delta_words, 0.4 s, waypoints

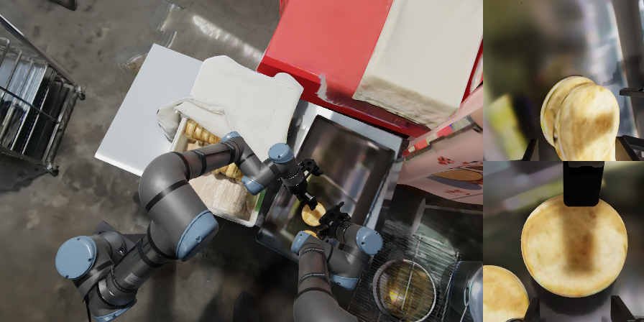R 326 1288 32, -18 97 19, 74 1 67, 63. L 256 1268 112, 42 78 -47, 52 -63 -58, 67. Camera 1346, 0 98 22, 100 0 0

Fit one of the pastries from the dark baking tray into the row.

R left 4 down 11 away 5 close 1 L right 7 down 15 near 8 tipaway 0 open 1
